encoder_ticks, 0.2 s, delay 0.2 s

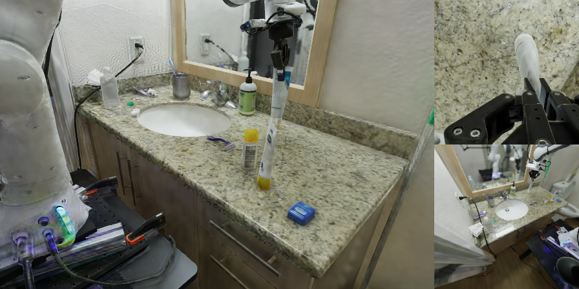R joints -11 26 2 -87 -11 116 69, 686 -143 204, 3 -16 -99, 97 25 -1, 10. Camera -88 -580 388, 66 61 -45, 68 -73 2
1924,2339,2074,1061,1918,3363,2838,10

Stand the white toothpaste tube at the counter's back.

1924,2404,2117,1138,1906,3393,2632,0
